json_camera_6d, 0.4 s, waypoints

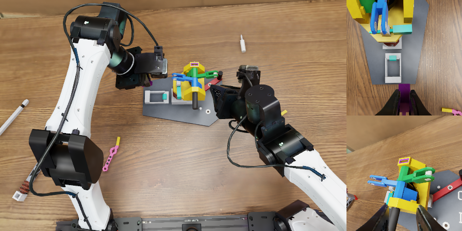R 115 -69 751, -47 -54 70, 84 -4 53, 28. L -73 -91 777, 43 30 85, -2 95 -32, 10. Camera 900, -4 -33 -94
{"right": {"position": [0.115, -0.069, 0.751], "rotation": [0.263, -0.841, -0.472, 0.845, -0.035, 0.534], "gripper": 0.028}, "left": {"position": [-0.073, -0.091, 0.777], "rotation": [0.900, -0.120, -0.418, -0.022, 0.947, -0.320], "gripper": 0.010}}

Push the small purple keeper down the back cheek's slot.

{"right": {"position": [0.111, -0.068, 0.759], "rotation": [0.276, -0.847, -0.455, 0.839, -0.018, 0.544], "gripper": 0.028}, "left": {"position": [-0.027, -0.125, 0.747], "rotation": [0.740, -0.199, -0.643, -0.021, 0.948, -0.317], "gripper": 0.000}}
